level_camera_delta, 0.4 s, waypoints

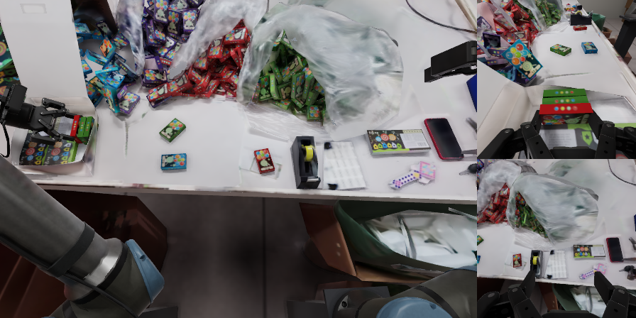R 358 314 320, -1 88 47, 100 -1 4, 88. L -493 704 468, 81 58 8, 8 2 -100, 74. Camera 747, 2 89 46, 100 -2 0

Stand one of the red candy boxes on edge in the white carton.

L500508500499501500501
